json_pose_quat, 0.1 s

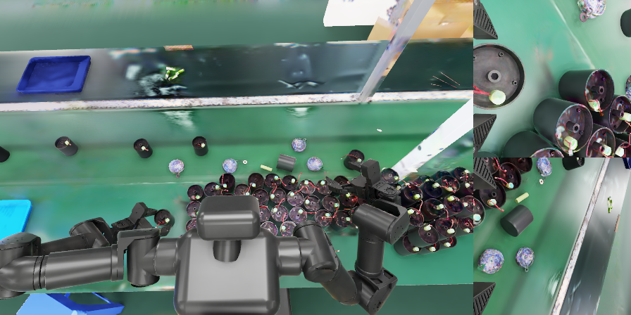R 331 -410 272, 69 38 -62, 50 -86 3, 108. L 216 305 49, 42 -40 -82, -69 -72 0, 91. Camera -101 -36 1227, 46 1 -89, -2 -100 -2
{"right": {"position": [0.331, -0.410, 0.272], "rotation": [0.102, -0.866, -0.241, -0.426], "gripper": 0.108}, "left": {"position": [0.216, 0.305, 0.049], "rotation": [0.114, 0.884, -0.357, 0.281], "gripper": 0.091}}

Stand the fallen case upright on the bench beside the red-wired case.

{"right": {"position": [0.378, -0.371, 0.253], "rotation": [0.115, -0.862, -0.309, -0.385]}, "left": {"position": [0.207, 0.315, 0.075], "rotation": [0.113, 0.884, -0.356, 0.281], "gripper": 0.092}}
